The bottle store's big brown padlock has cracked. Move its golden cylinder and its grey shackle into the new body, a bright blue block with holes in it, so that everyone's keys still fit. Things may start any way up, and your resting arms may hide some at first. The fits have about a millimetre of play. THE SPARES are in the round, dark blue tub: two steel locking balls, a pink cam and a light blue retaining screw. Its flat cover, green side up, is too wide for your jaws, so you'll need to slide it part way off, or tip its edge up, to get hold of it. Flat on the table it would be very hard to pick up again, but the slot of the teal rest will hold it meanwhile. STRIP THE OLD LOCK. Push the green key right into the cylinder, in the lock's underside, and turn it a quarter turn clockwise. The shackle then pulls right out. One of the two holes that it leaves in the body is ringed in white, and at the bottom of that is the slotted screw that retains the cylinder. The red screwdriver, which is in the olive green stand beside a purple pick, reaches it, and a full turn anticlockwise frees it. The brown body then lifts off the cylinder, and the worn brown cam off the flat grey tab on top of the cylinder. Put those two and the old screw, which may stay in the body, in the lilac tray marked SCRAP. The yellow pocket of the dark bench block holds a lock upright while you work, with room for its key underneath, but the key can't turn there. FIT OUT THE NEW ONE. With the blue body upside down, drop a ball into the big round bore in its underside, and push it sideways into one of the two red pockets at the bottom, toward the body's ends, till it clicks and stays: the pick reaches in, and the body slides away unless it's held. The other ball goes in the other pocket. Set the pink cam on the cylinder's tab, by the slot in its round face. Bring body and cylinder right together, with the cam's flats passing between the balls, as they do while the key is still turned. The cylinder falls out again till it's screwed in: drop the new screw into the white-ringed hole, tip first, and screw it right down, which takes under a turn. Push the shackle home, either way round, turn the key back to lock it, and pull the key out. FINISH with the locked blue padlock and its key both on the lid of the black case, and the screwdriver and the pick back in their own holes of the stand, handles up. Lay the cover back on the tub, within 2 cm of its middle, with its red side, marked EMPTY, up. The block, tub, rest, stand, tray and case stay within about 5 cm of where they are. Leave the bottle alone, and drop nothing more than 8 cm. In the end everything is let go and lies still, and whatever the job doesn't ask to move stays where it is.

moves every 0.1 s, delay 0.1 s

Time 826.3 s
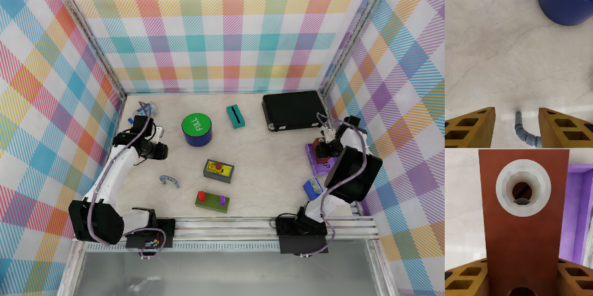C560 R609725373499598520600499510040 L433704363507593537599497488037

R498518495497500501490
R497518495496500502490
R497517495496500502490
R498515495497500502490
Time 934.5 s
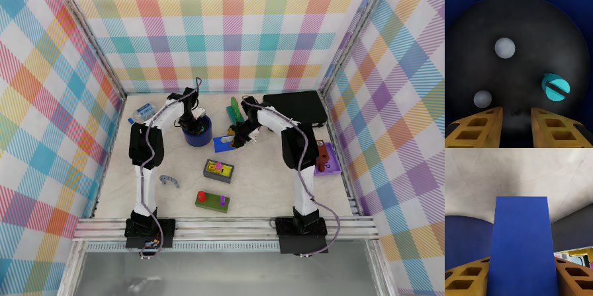C560 R505725388434574486520500402040 L464727403513599511587494450024

L496504493496500502500
L496504493496500502500
L496504493497500502500
L496504493497500502500
L496503493497500502500
L496503493497500502500
L497503493497500502500
L496503494497500502500
L496503494497500502500
L497503494497500502500
L497492494497500502515
L497481495497500502515
L497475500497495502510
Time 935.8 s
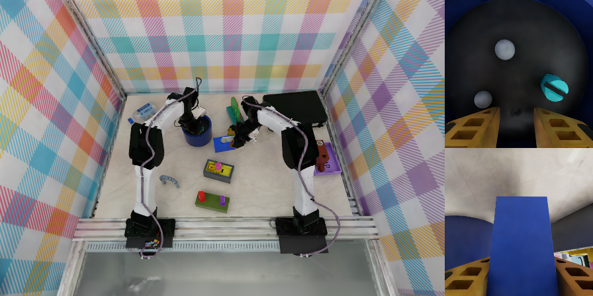C560 R505725388434574486520500402040 L464725403513599510586494450037

L499474509500490501500
L508476526506484497500
L516477540513480493500
L522478547517477491500
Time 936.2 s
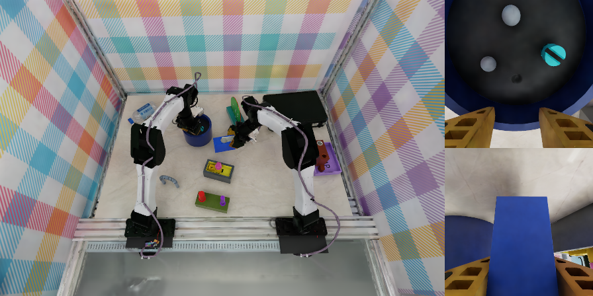C560 R505725388434574486520500402040 L461721399507600501592494460038

L525477551520476489500
L524484550520476490500
L522492548520476492500
L521493546519482492500
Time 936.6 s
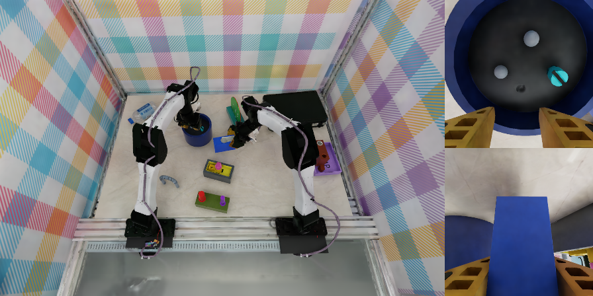C560 R505725388434574486520500402040 L461720403506600505598495482038

L522495546520488492500
L523496545520493492500
L523497544519496492500
L523499542518497493500
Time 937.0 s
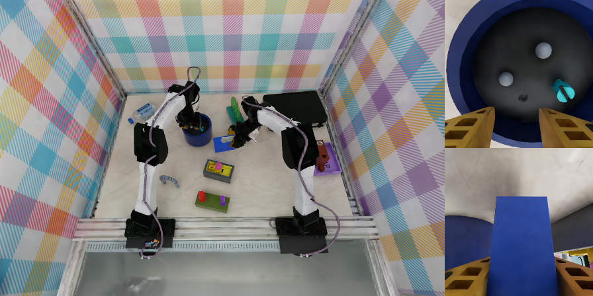C560 R505725388434574486520500402040 L462721405505600508599496491038

L522500541518498493500
L522501541518499493500
L522499541518499493500
L523496541518499492500
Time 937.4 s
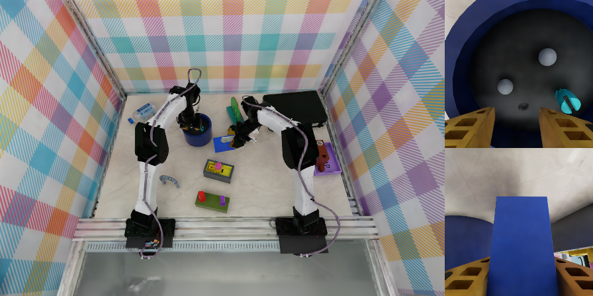C560 R505725388434574486520500402040 L462724406505600508600496492038

L522495539518499493500
L521494538517500493500
L521493537517500493500
L520492537517500493500
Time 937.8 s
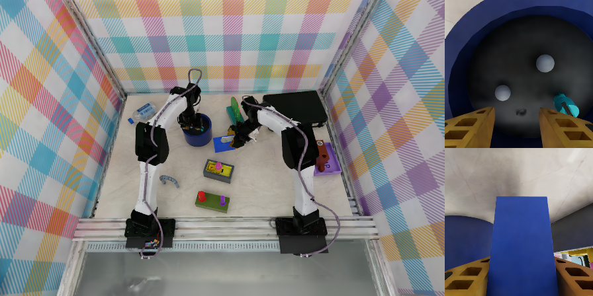C560 R505725388434574486520500402040 L462725407505600509600496492038

L520492537517500493500
L519492535516500493500
L517492533515500493500
L514491529513499494500
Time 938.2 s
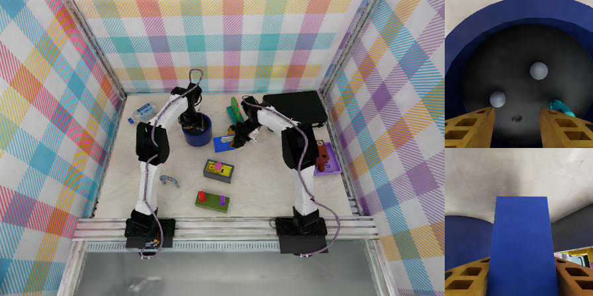C560 R505725388434574486520500402040 L464725408506599511600495492038

L513490529513500494500
L513491529513500494500
L512492527513501495500
L510495522510501496500
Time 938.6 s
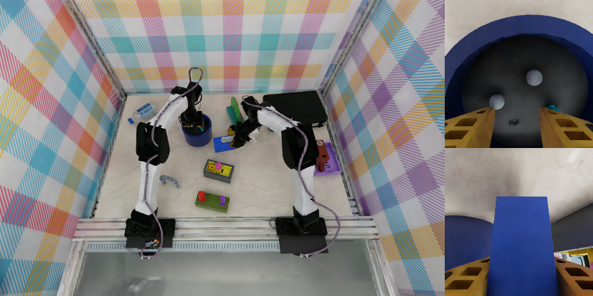C560 R505725388434574486520500402040 L466723413508598518599493492038

L505497511505500498500
L501499503
hold
L498499498
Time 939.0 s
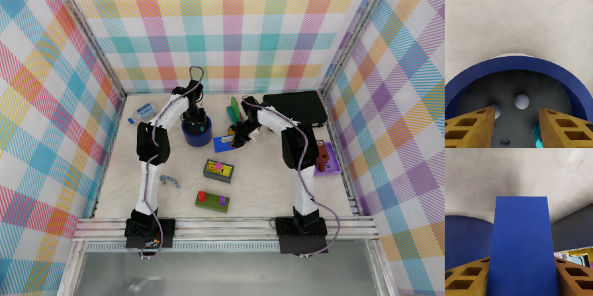C560 R505725388434574486520500402040 L467723416510597523599492492038

L498499497
L498499497
L498499497
L498499497
L498499497
L499499497
L499499498
L499499499
L501499499
L504499499
L504499500
L503498500
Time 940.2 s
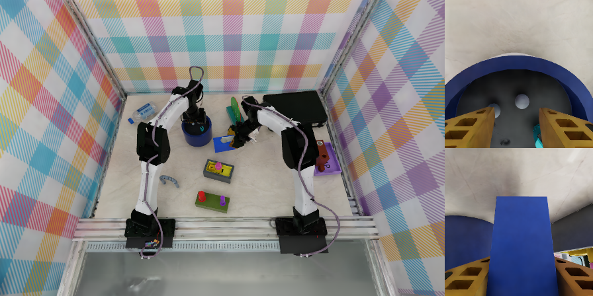C560 R505725388434574486520500402040 L467723416510597523599492492038

L503499500
L503501499
L503501499
L503501499
L503501499
L502501500
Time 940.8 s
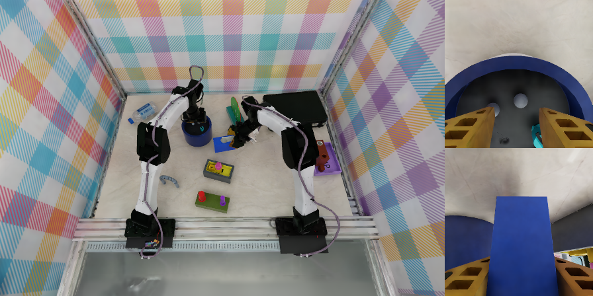C560 R505725388434574486520500402040 L468722416510597523599492492038

hold
hold
hold
hold
